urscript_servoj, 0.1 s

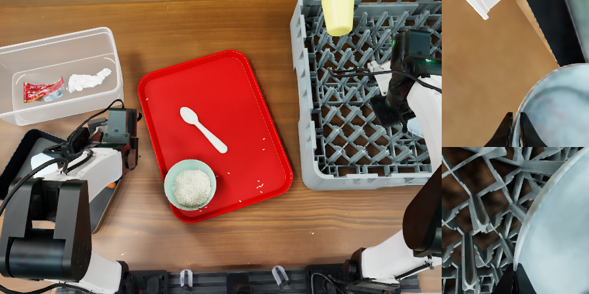R joints -11 102 78 -56 19 -28, 348 -368 123, 10 -33 -94, 25 -90 35, 3. L joints -3 99 40 -12 -80 55, 285 395 124, 14 98 -17, -60 -5 -80, 7. Camera 40 23 891, 30 0 -95, -3 -100 -1
servoj([-0.1933, 1.7819, 1.3655, -0.9781, 0.3343, -0.4929]) # right
rq_move(248) # right
servoj([-0.0452, 1.7265, 0.6996, -0.2160, -1.3974, 0.9663]) # left
rq_move(237) # left

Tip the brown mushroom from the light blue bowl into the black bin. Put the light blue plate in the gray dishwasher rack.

servoj([-0.1925, 1.7715, 1.3644, -0.9789, 0.3300, -0.4921]) # right
rq_move(255) # right
servoj([-0.0430, 1.7145, 0.6819, -0.2133, -1.4317, 0.9870]) # left
rq_move(255) # left
